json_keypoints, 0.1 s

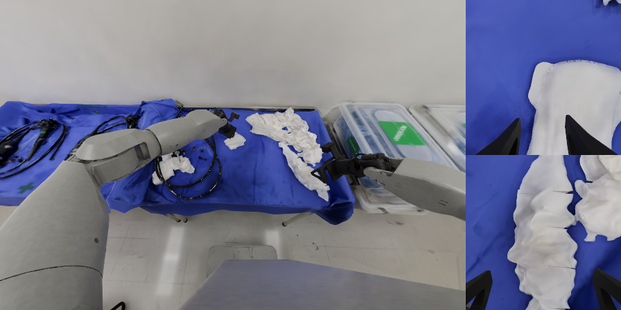R 464 -324 128, 42 26 -87, 53 -85 1, 88. L 740 81 39, 31 -25 -92, -63 -78 1, 39. Camera 160 62 716, 54 0 -84, 0 -100 -1
{"right": {"points": [413.5, -354.9, 233.0, 435.0, -278.1, 128.1, 492.6, -370.0, 128.8]}, "left": {"points": [703.0, 111.7, 149.4, 721.2, 58.0, 39.6, 758.3, 104.3, 39.1]}}

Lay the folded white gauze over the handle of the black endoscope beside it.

{"right": {"points": [413.5, -354.8, 233.1, 434.7, -277.5, 128.3, 493.1, -370.7, 129.0]}, "left": {"points": [707.1, 109.4, 139.2, 725.1, 56.6, 28.9, 762.5, 102.8, 28.9]}}
